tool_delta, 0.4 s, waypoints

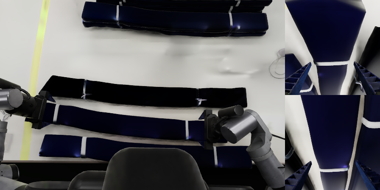R 269 935 56, -13 99 1, -6 0 -100, 103. L -440 934 141, 14 99 -1, 11 0 99, 103. Camera 1003, 0 97 24, 100 0 0

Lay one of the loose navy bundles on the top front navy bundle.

R506501541500505499500 L506496542501505501500
